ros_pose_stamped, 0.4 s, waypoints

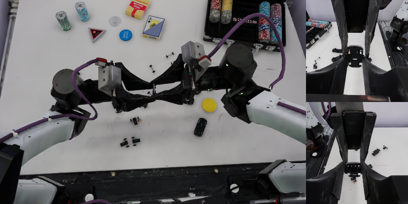R 242 4 231, -2 100 2, 100 2 -1, 38. L 244 18 209, 1 -100 7, -100 -1 0, 28. Camera -24 28 803, 37 -2 -93, -7 -100 0
right_pose: {position: {x: 0.2419, y: 0.0042, z: 0.2308}, orientation: {x: -0.493, y: -0.497, z: -0.498, w: 0.512}}
right_gripper: {position: 0.0380}
left_pose: {position: {x: 0.2436, y: 0.0184, z: 0.2094}, orientation: {x: 0.484, y: -0.479, z: 0.522, w: 0.514}}
left_gripper: {position: 0.0284}

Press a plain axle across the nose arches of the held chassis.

right_pose: {position: {x: 0.2444, y: 0.0015, z: 0.2329}, orientation: {x: -0.491, y: -0.497, z: -0.503, w: 0.510}}
right_gripper: {position: 0.0373}
left_pose: {position: {x: 0.2435, y: 0.0183, z: 0.2094}, orientation: {x: 0.484, y: -0.479, z: 0.521, w: 0.514}}
left_gripper: {position: 0.0000}
